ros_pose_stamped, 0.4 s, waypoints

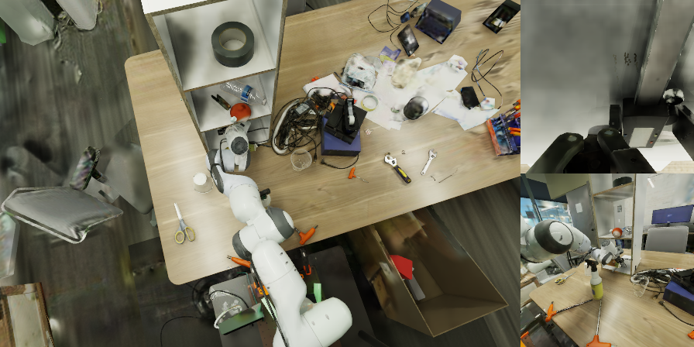R 897 75 31, 64 0 -77, 0 100 0, 38. Camera 239 118 1427, 26 -8 -96, -25 -97 2
pose: {position: {x: 0.8967, y: 0.0746, z: 0.0314}, orientation: {x: -0.001, y: 0.941, z: -0.001, w: 0.339}}
gripper: {position: 0.0379}

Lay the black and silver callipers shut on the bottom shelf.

pose: {position: {x: 0.8996, y: 0.0609, z: 0.0302}, orientation: {x: 0.007, y: 0.940, z: -0.004, w: 0.342}}
gripper: {position: 0.0000}
